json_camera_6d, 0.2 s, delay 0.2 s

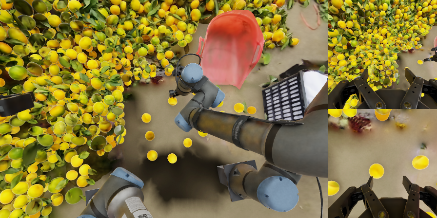R 92 -79 898, -6 19 98, 97 -23 10, 73. L -330 -23 338, -13 -29 95, 99 -11 10, 88. Camera 958, 8 -21 -97
{"right": {"position": [0.092, -0.079, 0.898], "rotation": [-0.243, -0.955, 0.169, 0.968, -0.228, 0.100], "gripper": 0.073}, "left": {"position": [-0.330, -0.023, 0.338], "rotation": [-0.077, -0.951, -0.300, 0.988, -0.113, 0.104], "gripper": 0.088}}

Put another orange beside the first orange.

{"right": {"position": [0.204, -0.119, 0.958], "rotation": [-0.022, -0.990, 0.143, 0.999, -0.025, -0.021], "gripper": 0.073}, "left": {"position": [-0.330, -0.023, 0.338], "rotation": [-0.077, -0.951, -0.300, 0.988, -0.113, 0.104], "gripper": 0.088}}
